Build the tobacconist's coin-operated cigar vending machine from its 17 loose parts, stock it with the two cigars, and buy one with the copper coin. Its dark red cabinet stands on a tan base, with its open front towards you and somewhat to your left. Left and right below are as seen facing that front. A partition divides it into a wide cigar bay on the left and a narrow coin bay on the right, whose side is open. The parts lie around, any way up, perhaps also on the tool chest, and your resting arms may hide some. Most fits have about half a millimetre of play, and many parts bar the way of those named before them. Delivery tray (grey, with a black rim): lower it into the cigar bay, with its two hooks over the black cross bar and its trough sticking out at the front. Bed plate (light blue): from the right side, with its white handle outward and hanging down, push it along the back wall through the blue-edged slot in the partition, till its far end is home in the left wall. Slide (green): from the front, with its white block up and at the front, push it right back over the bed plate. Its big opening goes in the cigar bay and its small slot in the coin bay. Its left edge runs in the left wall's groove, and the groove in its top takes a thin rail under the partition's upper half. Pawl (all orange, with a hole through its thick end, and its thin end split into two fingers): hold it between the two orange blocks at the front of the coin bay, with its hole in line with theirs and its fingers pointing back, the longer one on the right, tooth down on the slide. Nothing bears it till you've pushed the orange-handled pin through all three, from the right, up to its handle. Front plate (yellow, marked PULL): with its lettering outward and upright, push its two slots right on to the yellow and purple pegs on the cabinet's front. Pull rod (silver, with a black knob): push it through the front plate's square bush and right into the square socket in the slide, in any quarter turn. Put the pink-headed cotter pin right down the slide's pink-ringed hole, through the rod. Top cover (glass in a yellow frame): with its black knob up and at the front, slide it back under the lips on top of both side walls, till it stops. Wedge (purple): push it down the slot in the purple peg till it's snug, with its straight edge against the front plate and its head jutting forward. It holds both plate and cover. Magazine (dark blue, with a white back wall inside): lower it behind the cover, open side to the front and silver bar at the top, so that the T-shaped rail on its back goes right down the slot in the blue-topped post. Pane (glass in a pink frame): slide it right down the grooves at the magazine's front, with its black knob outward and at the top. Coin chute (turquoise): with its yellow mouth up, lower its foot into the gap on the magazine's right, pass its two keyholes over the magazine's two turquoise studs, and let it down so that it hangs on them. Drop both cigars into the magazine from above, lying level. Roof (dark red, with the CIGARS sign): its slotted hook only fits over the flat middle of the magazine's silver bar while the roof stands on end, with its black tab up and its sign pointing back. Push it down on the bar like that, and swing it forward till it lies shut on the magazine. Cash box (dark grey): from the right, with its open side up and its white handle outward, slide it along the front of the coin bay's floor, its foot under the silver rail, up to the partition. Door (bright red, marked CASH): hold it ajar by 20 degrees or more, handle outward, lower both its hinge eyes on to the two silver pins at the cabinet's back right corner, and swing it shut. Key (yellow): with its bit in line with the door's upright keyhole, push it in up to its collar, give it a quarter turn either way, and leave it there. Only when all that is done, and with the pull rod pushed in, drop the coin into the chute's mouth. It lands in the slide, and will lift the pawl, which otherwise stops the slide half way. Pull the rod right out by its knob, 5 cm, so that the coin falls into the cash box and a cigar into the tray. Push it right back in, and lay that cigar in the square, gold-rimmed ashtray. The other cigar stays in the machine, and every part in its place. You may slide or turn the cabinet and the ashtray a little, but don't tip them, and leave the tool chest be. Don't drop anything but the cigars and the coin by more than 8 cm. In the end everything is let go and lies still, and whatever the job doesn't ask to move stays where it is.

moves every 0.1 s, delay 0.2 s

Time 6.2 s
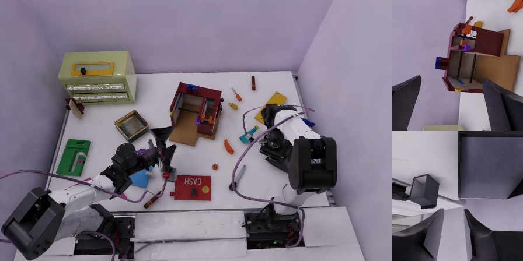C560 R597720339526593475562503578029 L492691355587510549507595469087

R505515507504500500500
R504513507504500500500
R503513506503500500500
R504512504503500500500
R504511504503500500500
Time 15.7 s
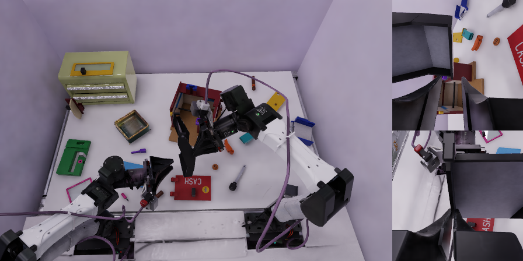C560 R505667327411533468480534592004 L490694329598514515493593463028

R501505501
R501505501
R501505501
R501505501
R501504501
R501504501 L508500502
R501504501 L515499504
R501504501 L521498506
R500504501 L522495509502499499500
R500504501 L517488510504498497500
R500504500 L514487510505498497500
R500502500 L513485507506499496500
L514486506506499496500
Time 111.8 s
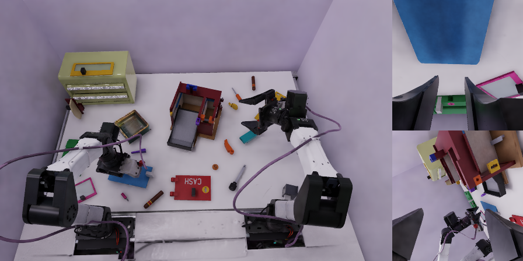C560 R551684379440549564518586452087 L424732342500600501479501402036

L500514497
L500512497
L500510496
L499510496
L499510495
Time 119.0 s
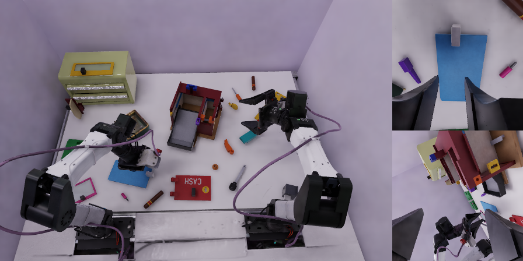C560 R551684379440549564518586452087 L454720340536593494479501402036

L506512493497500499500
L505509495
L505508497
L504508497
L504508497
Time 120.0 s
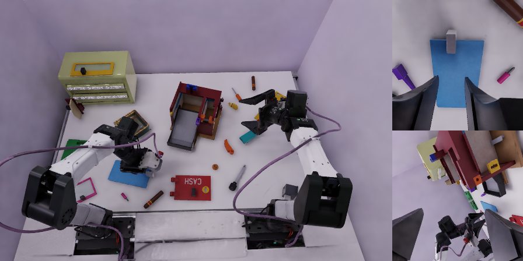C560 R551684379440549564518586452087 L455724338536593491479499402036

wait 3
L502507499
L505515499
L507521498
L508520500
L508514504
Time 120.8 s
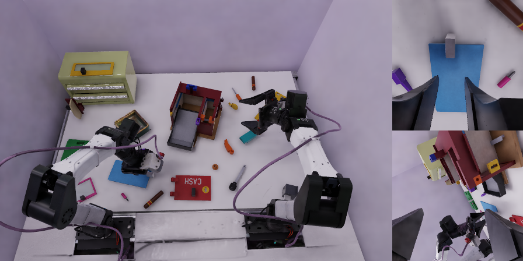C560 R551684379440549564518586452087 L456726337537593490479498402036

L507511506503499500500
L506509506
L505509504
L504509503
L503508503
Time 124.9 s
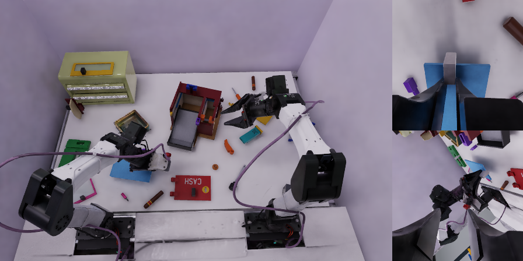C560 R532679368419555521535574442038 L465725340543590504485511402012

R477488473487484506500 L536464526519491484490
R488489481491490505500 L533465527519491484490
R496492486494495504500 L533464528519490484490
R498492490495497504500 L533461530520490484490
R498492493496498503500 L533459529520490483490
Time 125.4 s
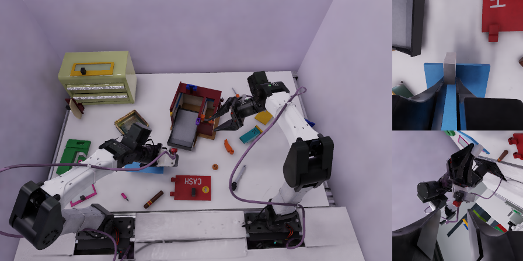C560 R522678360415553496545567441038 L478715346558578524495532405012

R498492494497498503500 L533457529521490482490
R499494496497499503500 L531455529521490481490
R499496497498499502500 L531453528521490481490
R499499498 L531450528521490480490
L531448528522490480490
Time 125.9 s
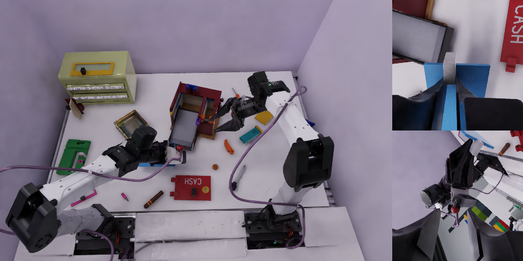C560 R522676358414550493544567440038 L488708350566565538507546411012

L529448527521490479490
L528448526521489479490
L527451524520490479490
L527454522518490480490
L524457521517491481490
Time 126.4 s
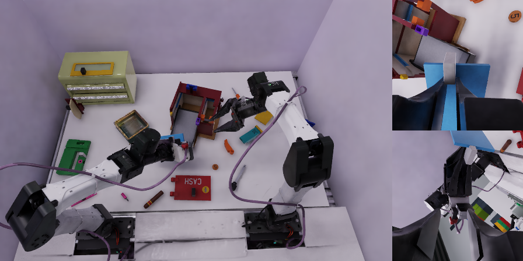C560 R522676358414550493543566439038 L497699354572545552520558421012

L522457520516490482490
L520458519515491482490
L518459517514491483490
L513463515512493485490
L510466514511493486490
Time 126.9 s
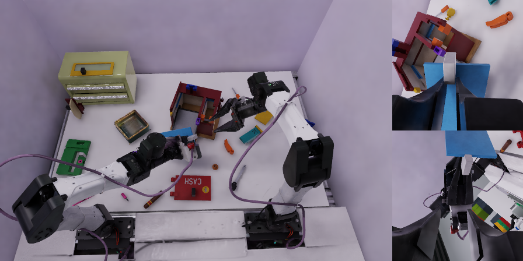C560 R522676358414550493543566439038 L505693357574531559531563429012

L509467513511493487490
L510469512510494487490
L510474510508495489490
L509477509507495490490
L508479508506495491490
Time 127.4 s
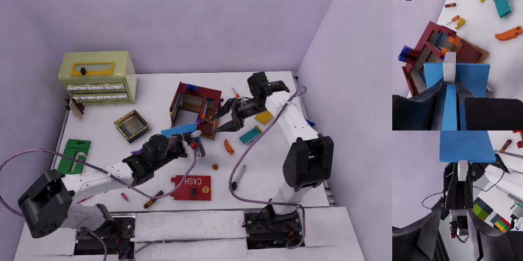C560 R522675358414550492543566439038 L508691359574523563536565433012

L507479507506496491490
L505478507506496492490
L503476508506496492490
L503476508506496492490
L503476508506496492490
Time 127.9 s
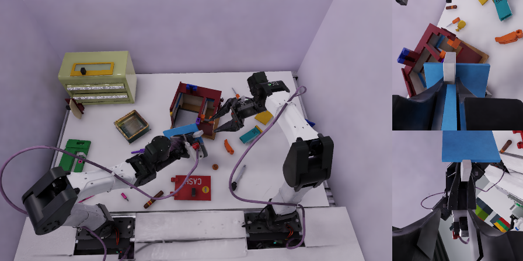C560 R522675358414550493543567439038 L509692359574522564537565434012

L503476507506496492490
L503478507505497492490
L503481505504498494490
L503485504503499495490
L503489503502499497490
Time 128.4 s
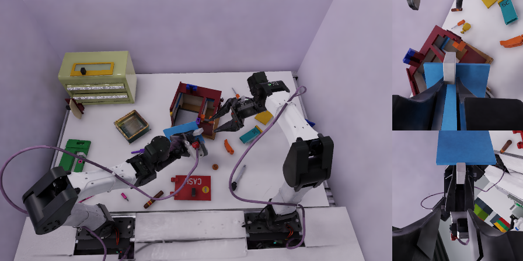C560 R522675358414550493543567439038 L509689360573518566541566437012

L503492502
L502495501
L501498500
hold
hold
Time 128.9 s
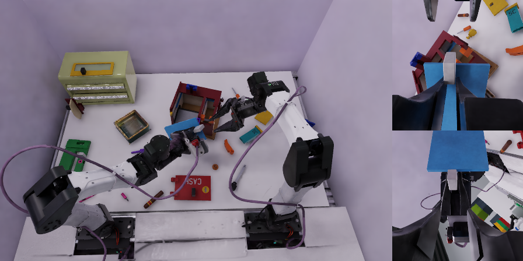C560 R522675358414550493543567439038 L510685361573513567545566439012

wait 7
R491503500
R484505499501500500500
R480506499
R483509498
R488510499500501499500
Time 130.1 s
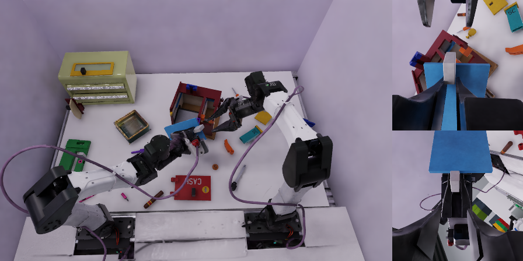C560 R518676358414550492544568441038 L510686361573514567544566439012

R492510499
R493508498
R493510497
R494509497
R494508497
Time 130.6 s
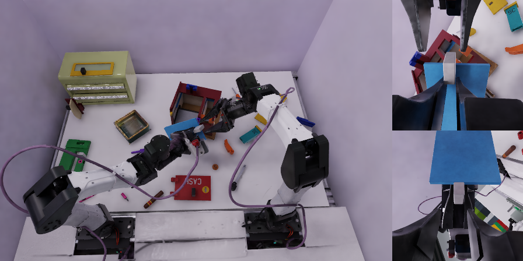C560 R513679358414551492545568442038 L510686361573514567544566439012

R495506497
R498506497
R500505497
R501504497
R502503496
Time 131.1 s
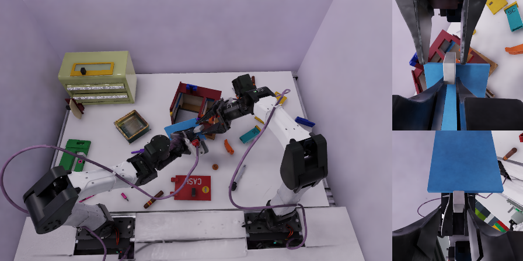C560 R511680358414551493545568442038 L510686361573514567544566439012

R502504496
R502504495
R502503496
R501499497
R501496499
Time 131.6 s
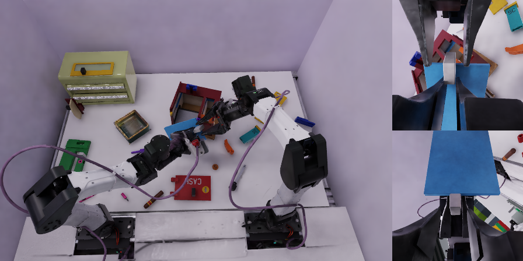C560 R511681358414551492545567440038 L510686361573514567544566439012

R500497499
hold
hold
hold
hold
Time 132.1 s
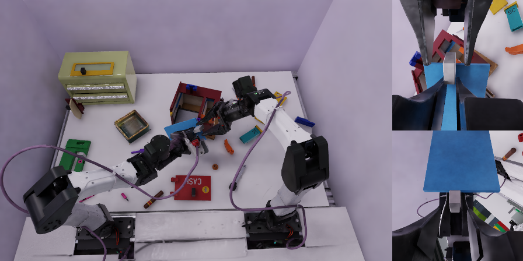C560 R511681357414551493544568441038 L510686361573514567544566439012

R500501500499500500462
R500501500499500500462
R500501500499500500476
R500500500500500500488
R500500500500500500488
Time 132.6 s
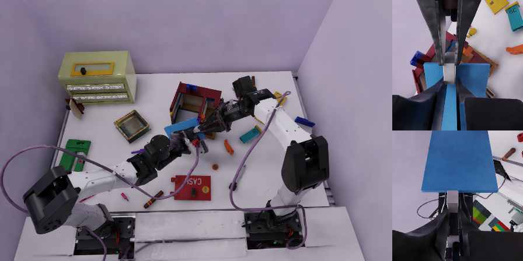C560 R511681357414551493545567441013 L510686361572514568545566439012

R500500500500500500488
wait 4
L501500499500501500514
L501500499500501500514
L501500499500501500513
hold
hold
hold
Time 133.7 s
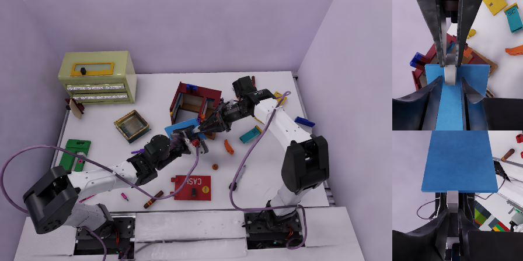C560 R512681358415552493545567441013 L510686361573513567544566439025

hold
L491500493
L486499488
L481500484
L484508487498499502500
L486512490498498503500
L487514492497498504500
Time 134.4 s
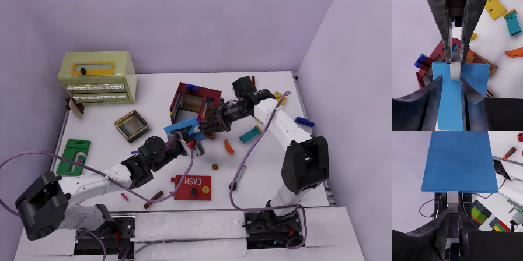C560 R511681357414551493544567441013 L508682358575510566545565439025

L487520491496498505500
L487521491496498506500
L488522492496498506500
L488524492496498507500
L488525493495497507500
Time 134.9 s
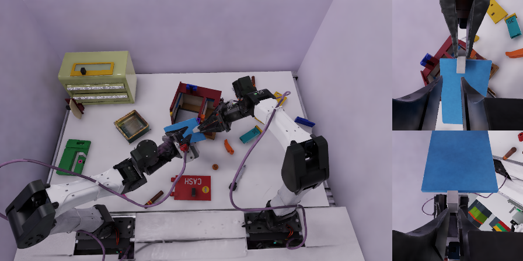C560 R511681357414551493544567441013 L504678355575506566547565440025

L489525494495497507500
L491524496495498507500
L493525498495498507500
L494526499495498507500
L495526499496498507500
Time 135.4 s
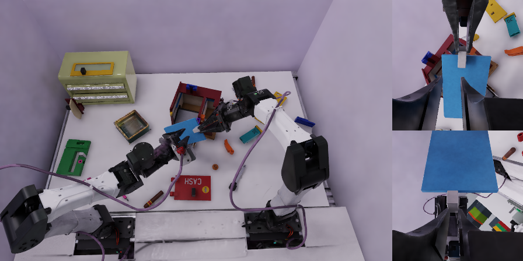C560 R511681357414551493545567440013 L502678353575507566547565440025

L495525499496498506500
L495523499496498506500
L497516500497498504500
L499508500
L501504500
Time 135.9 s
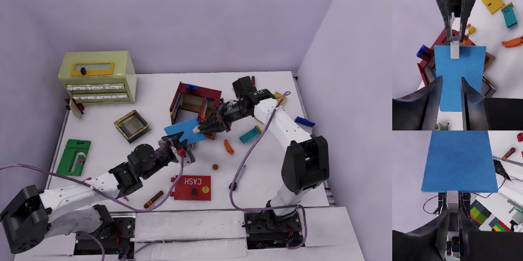C560 R511681357414551493545567441013 L501683352573513567544566439025

L501503501
L501502501
hold
hold
L500498500
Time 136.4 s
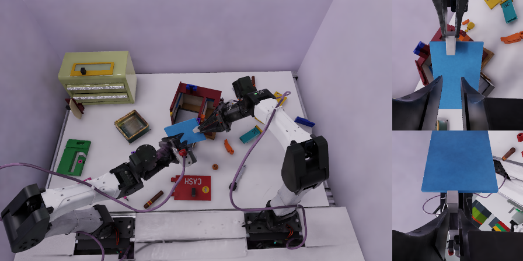C560 R511681357414551493545567441013 L501685353573514567544566439025

L500498500
L500498500
L500498500
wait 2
R505494500506498502490 L499498501506504502540
R511489499512496503490 L497498502511508505540
R517482499518494505490 L494500502516511508540
R521475499523493507490 L492498503520513509523
R523469500526493508490 L490497503522514510519
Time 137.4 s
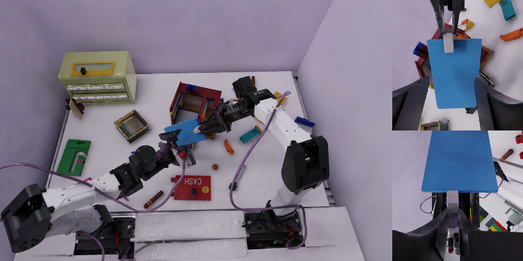C560 R513681357414551494546570446013 L500687353574515565539570440067

R523467499528492509490 L490496502522515510509
R523468498528492509490 L491494500524516510500
R524470498528491509490 L493492498526517510500
R525474499529492508490 L493495497526517511500
R526476500530491508490 L491497498525516511500
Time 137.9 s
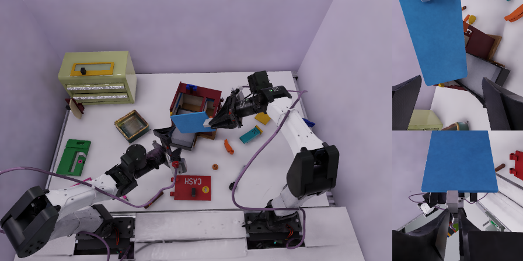C560 R522673359412548504545585473013 L494692355580514558520585451086

R528480501530492506490 L495495498519512507500
R529482502530492506490 L500494497513509504500
R531487504531493504490 L505493496508507502500
R533490504531494504490 L504494497505505501500
R535494504531494502490 L502496499503504500500
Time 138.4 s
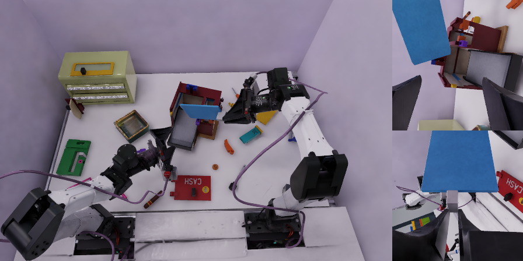C560 R533670361411543513544590501013 L491692355585512552508594466086

R536497505531494501490 L502497499502503500500
R537503505531495500490 L501497500
R537506505532495499490
R537511506532495499490
R536517504530494498490 L499499502
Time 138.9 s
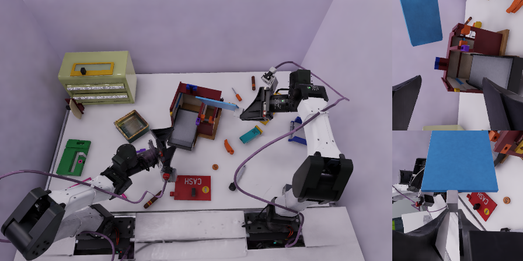C560 R550671366412540527548581534013 L492691354587510548506595469086

R524515500522494500490 L500499502
R522519501520495500490
R523524503520495500490
R520524503516496501490 L500498501
R524527505516497500490 L500497501
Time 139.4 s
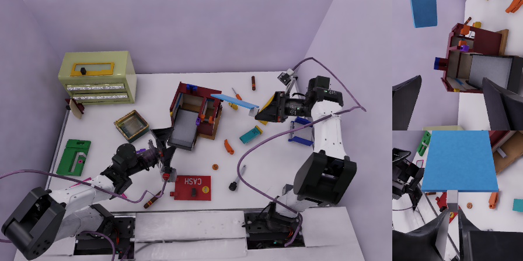C560 R563677367415538536552562559013 L492692354587511548506595468086

R523529505517496500490 L500497501
R519526503515497501490 L500497501
R519530503515497501490 L500497501
R518533504516496500490 L500498501
R515529505515496501490 L500498500
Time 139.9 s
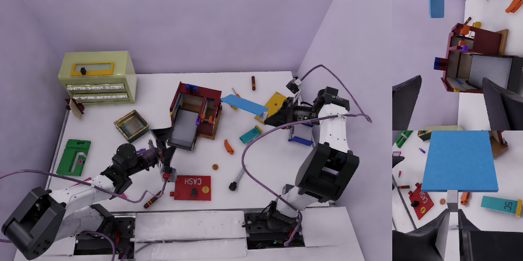C560 R573687369417537541555546570013 L492692354587511548506595468086

R515534508517495500490
R513537508519494500490
R509532507518494500490
R504536511519493500490
R500537514522491499490
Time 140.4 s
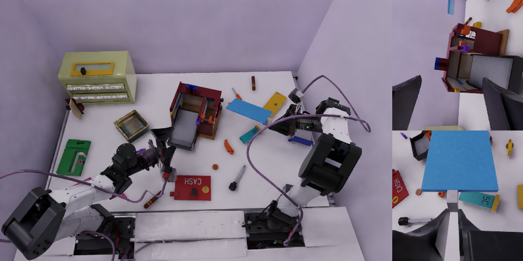C560 R581700372417536542553528580013 L492691354587511548506595469086

R497527512518493501490
R493526511516493502490
R490522510515493503490
R486519509513493504490
R483519507510493506490
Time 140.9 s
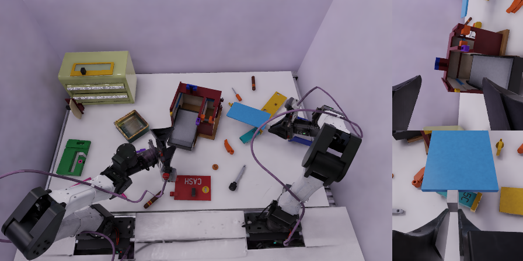C560 R583711377416535542547506588013 L492691354587510548506595469086

R484515507507495507490
R486511508506496507490
R488507505503498508490
R486504504502499508490
R485500504501499508490
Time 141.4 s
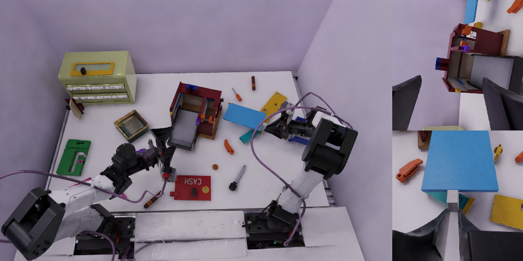C560 R581717380414533539540497591013 L492691354587510548506595469086

R484499502500500509490
R482499497497500509490
R482499493496500510490
R481497492495500510490
R482494492496499510490
